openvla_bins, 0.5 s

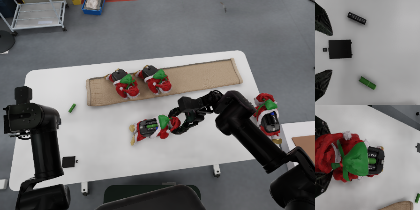R 56 91 904, -64 43 64, -22 -89 39, 48. L -480 85 908, -6 13 99, 99 -14 8, 68. Camera 922, 1 -41 -91

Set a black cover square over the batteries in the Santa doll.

128 128 128 128 128 128 14 121 129 131 125 123 121 187
